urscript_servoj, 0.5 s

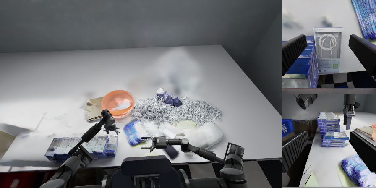R joints -61 54 23 -93 143 32 -107, 383 -2 191, 8 99 -11, 100 -8 -1, 73. L joints -128 -85 139 -98 -33 116 -49, 506 236 131, 4 0 -100, -15 -99 0, 74. Camera -88 20 1280, 67 -3 -74, -6 -100 -1
servoj([-1.0661, 0.9447, 0.3939, -1.6221, 2.4951, 0.5577, -1.8605]) # right
rq_move(5) # right
servoj([-2.2372, -1.4875, 2.4285, -1.7110, -0.5713, 2.0197, -0.8504]) # left
rq_move(4) # left

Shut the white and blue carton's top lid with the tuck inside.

rq_move(0) # right
servoj([-2.2510, -1.4928, 2.4196, -1.7131, -0.5822, 2.0308, -0.8523]) # left
rq_move(0) # left
